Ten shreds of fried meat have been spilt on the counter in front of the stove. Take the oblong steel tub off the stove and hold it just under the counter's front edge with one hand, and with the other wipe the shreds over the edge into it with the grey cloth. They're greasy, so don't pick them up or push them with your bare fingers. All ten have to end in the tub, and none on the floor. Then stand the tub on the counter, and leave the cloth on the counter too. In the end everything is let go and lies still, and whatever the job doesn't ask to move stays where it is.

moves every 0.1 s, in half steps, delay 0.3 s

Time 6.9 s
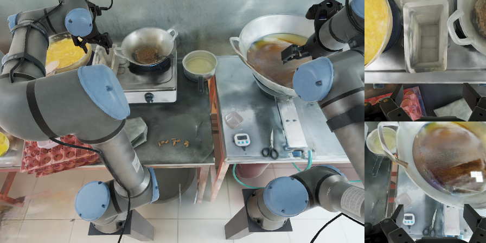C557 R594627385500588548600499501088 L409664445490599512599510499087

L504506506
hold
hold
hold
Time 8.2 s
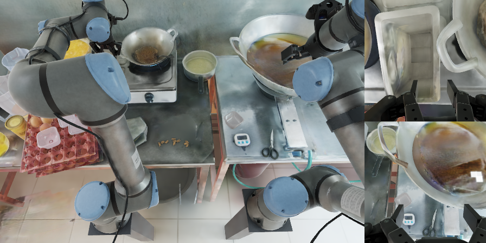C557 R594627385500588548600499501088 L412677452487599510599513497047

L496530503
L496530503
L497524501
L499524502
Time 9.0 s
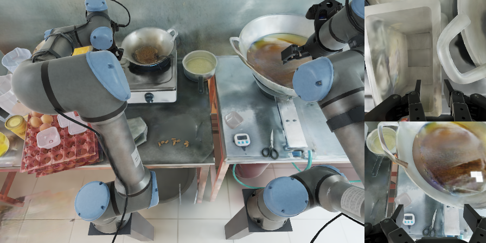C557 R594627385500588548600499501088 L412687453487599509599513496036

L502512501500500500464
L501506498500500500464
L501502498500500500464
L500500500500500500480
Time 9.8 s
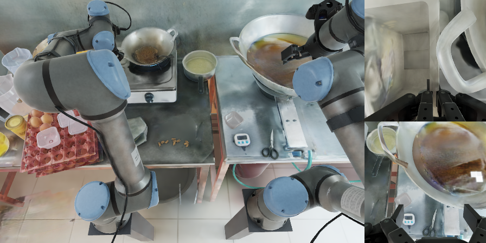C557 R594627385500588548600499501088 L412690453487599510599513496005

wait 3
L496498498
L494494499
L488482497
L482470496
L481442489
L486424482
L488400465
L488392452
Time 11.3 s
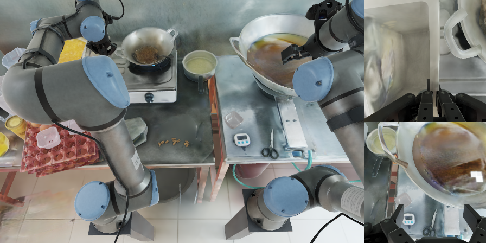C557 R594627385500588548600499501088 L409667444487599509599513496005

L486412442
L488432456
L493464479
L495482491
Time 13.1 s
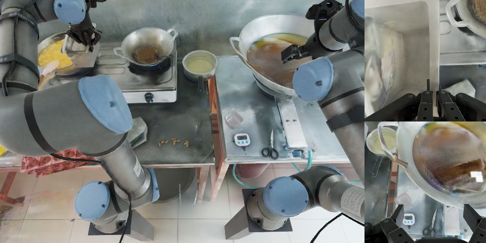C557 R594627385500588548600499501088 L408645429488599509599513495005

L723566384496560500495
L734580349496568500495
L726590315496574500495
L706600284494576499495
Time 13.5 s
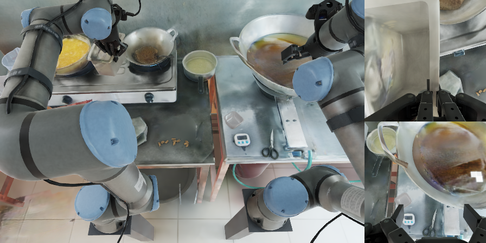C557 R594627385500588548600499501088 L441654415490599510593512466005

L624566356496548500495
L604570342496550500495
L591582318497558501495
L603616243495578502495
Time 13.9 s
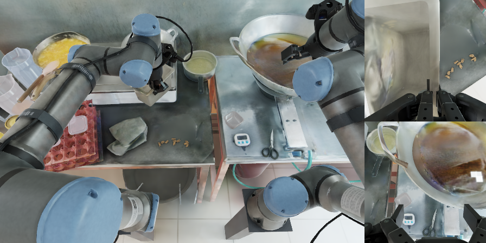C557 R594627385500588548600499501088 L478670381495599510570510429005

L564612260496572503495
L531606281495566502495
L506596309496558503495
L491582344497548501495
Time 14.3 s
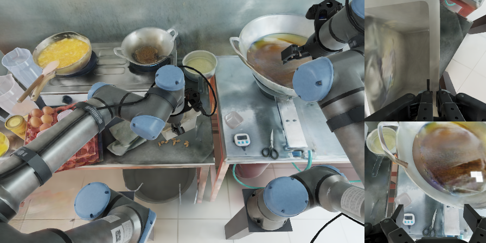C557 R594627385500588548600499501088 L493687344498600509537509408005

L487562385499536502495
L487538431497522501495
L493518470499510502495
L497506492
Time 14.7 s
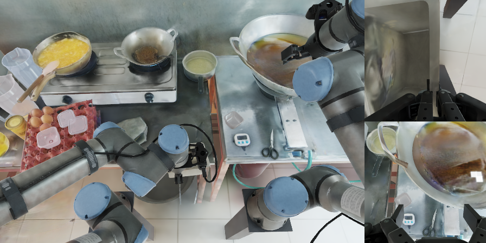C557 R594627385500588548600499501088 L492702314500600508506508400005

L501502498
L499502497
hold
hold
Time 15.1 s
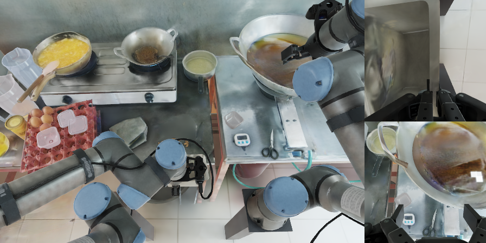C557 R594627385500588548600499501088 L492704311500600507502507400005

L502506501
L508520506
L514540516
L518560522
L519576525
L518588527
L514598522
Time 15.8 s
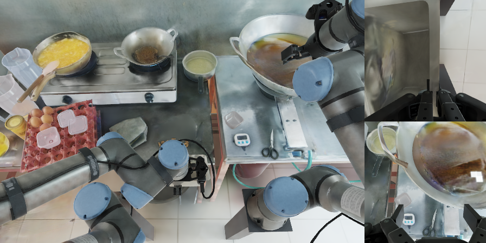C557 R594627385500588548600499501088 L494710313500600507502507400005

L506602516
L498602508
L490598502
L485590495
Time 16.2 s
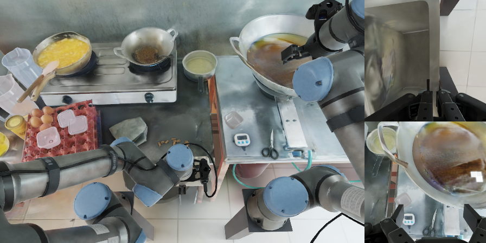C557 R594627385500588548600499501088 L497727317500600508502508400005

L480578490
L479564488
L481550489
L483536489
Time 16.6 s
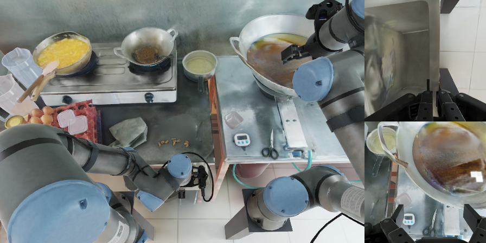C557 R594627385500588548600499501088 L495743316500600508502508400005

L488522492
L495508497
L498502499
hold
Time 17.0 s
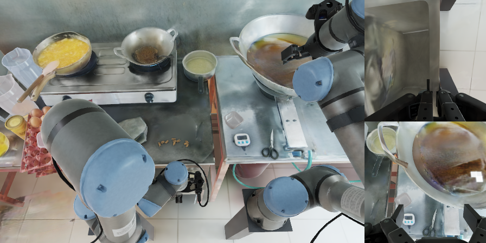C557 R594627385500588548600499501088 L492751314499600507502507400005

hold
hold
R500500500501488494470 L499500502
R500500500499478488470 L500500504
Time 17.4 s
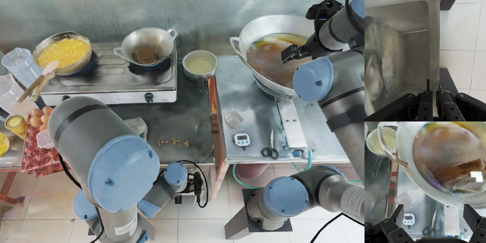C557 R594627385500588548600499501088 L492751314499600507502507400005

R500500500499470484471 L499500506
R500500500499470484487 L501500507
R500500500502468483500 L501500507
R500500500501480489500 L500500504
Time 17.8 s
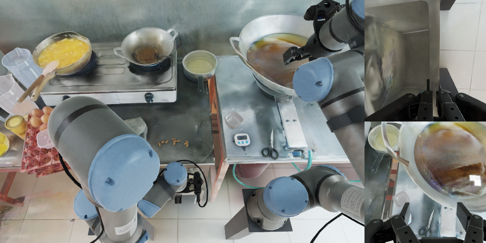C557 R594627385500588547599493512057 L492751315499600507502507400005

R500500500501472485500 L500500504
R500500500500460478500 L500500504
R500500500500444469500 L502500505
R500500500499444470500 L499500506
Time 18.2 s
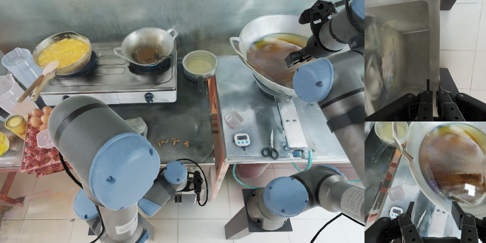C557 R594627385500588548595485528058 L492751316499600507502507400005

R500500500500466482500 L500500504
R500500500500458478500 L500500504
R500500500501446471500 L500500504
R500500500500426460500 L502500505
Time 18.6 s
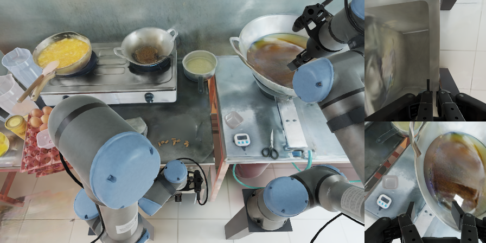C557 R594627385500588547577469557058 L492751317499600507502507400005

R500500500499454475500 L500500504
R500500500500454473500 L500500504
R499500502501446471500 L500500504
R499500502500426460500 L500500504
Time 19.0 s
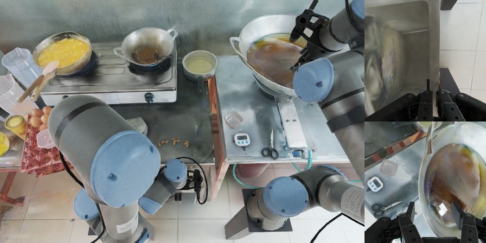C557 R594627385500588548545458578058 L492751317499600507502507400005

R500500500499452475500
R500500500499452475500 L500502504
R500500500501446471500 L500502504
R500500500501428461500 L501500507
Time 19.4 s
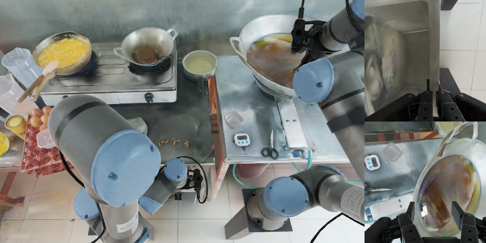C557 R594627385500588547507453588058 L492751318499600507502507400005

R500500500502454474500 L502498505
R500500500499454475500 L502498505
R500500500498448472500 L501500507
R500500500499430462500 L501500507
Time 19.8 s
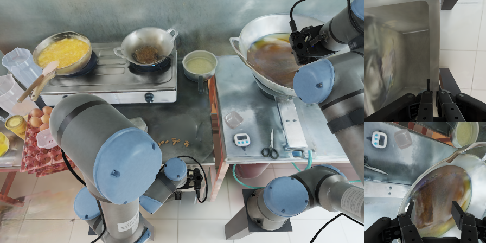C557 R594627385500588548467455583058 L492751318499600507502507400005

R499500502501456476500 L502500505
R500500500501464480500 L500500504
R500500500500464482500 L500500504
R500500500499452475500 L499500506
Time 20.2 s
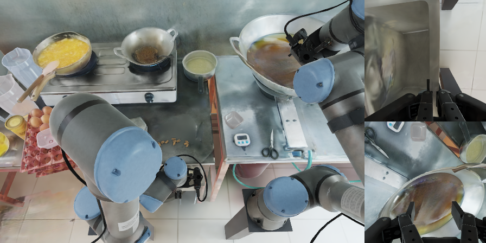C557 R594627385500588547434464566058 L492751319499600507502507400005

R500500500499470484500 L500500504
R500500500500500500500 L500500500
R500500500500500500500
hold
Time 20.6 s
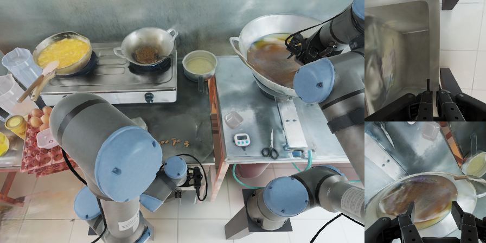C557 R594627385500588547417474549058 L491751320499600507502507400005

R500500500500490496500
hold
R493500505498498499500
R471504519494494499500
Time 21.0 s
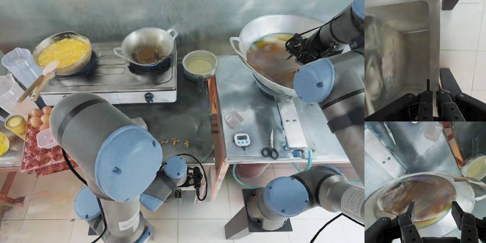C557 R594627385500588547417474549058 L491751320499600507502507400005

R435508537487484500500
R397514556479476501500
R362522568471468499500
R329534572467462499500
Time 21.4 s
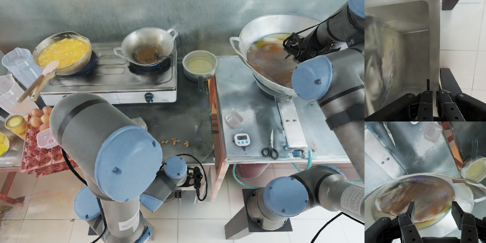C557 R590627388498590544415475547058 L492751320499600507502507400005

R299546569462458499500
R273562558459456498500
R254578544455454496500
R241594525454454493500
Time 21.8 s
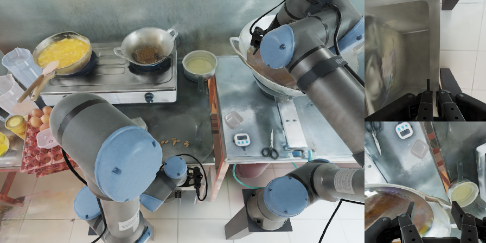C557 R561633401490597524406483531058 L492751320499600507502507400005

R239608501455456491500
R242618476456458490500
R255626454458460491500
R273630436461464490500
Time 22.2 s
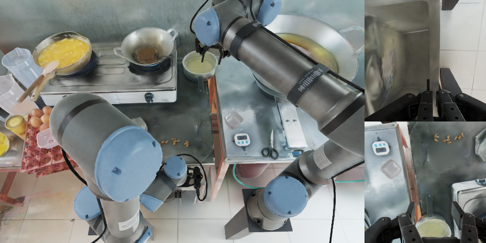C557 R514649406492599493401492506058 L492751320499600507502507400005

R299628424466468488500
R332618420470472488500
R368602424476478490500
R404578437481484493500
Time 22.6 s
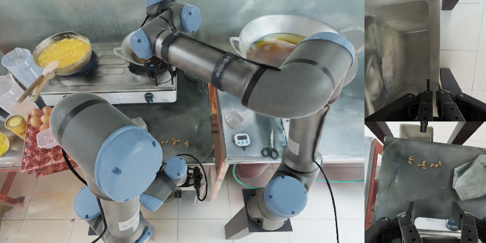C557 R472672396503594467401497484058 L492751320499600507502507400005

R443550461489490495500
R475522483495496497500
R493506496
hold
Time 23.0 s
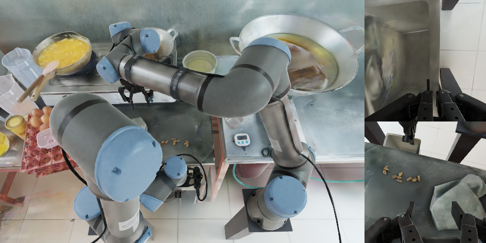C557 R453687384512589457404500473058 L492751320499600507502507400005

hold
hold
hold
hold
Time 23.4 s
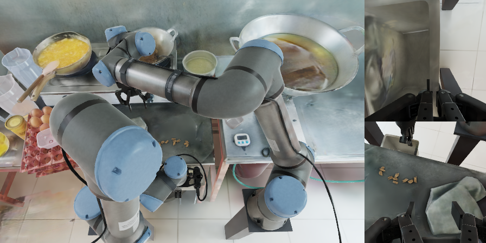C557 R452688384512589456404500473058 L492751320499600507502507400005

hold
R487522498
R456572490499500506500
R419634478497500514500
R404674464496498518500
R415668461495498515500
R442620467495498511500
R475556483
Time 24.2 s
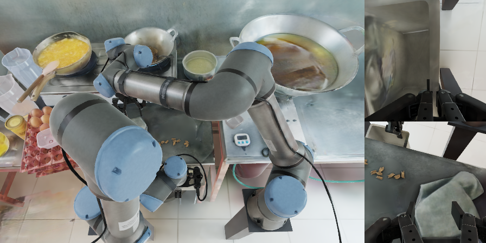C557 R440707381506589455404493473058 L492751320499600507502507400005

R494514495
hold
hold
hold
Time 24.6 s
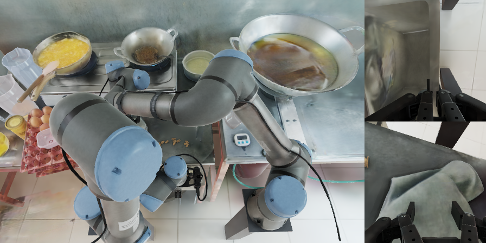C557 R433722377502588453405488472058 L492751320499600507502507400005

R501504498
R501504498
R501506498
R500506500
R500508500
R500508500
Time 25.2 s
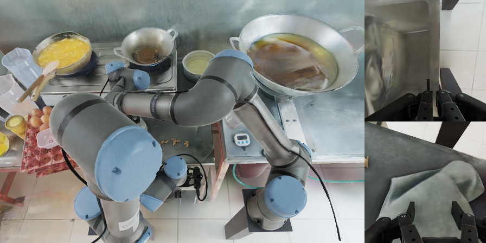C557 R433723377502588453405488472058 L492751320499600507502507400005

R500506500
R500508500
R500508500
R500508500
